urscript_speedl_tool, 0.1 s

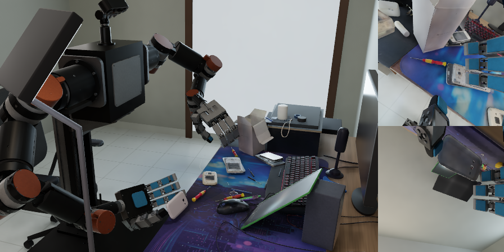R -72 696 1141, 76 -49 -42, -32 28 -90, 90, tips -99 -45 147, -138 -166 143, -97 -165 142, -70 -183 139. L 130 663 1622, 37 90 24, 76 -14 -64, 57, tips -101 59 139, -109 131 141, -82 147 140, -51 156 134. Camera 754, 0 34 94, 100 0 0

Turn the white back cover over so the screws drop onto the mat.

speedl(in_tool([0.001, -0.004, 0.002, -0.07, -0.02, -0.01]), a=5) # right
rq_move(36) # right
set_thumb([-0.003, 0.028, 0.008]) # right
set_index([-0.074, -0.099, -0.035]) # right
set_middle([-0.086, -0.124, -0.039]) # right
set_ring([-0.082, -0.127, -0.039]) # right
speedl(in_tool([0.000, 0.000, 0.000, 0.00, 0.00, 0.00]), a=5) # left
rq_move(153) # left
set_thumb([0.000, 0.000, 0.000]) # left
set_index([0.000, 0.000, 0.000]) # left
set_middle([0.000, 0.000, 0.000]) # left
set_ring([0.000, 0.000, 0.000]) # left
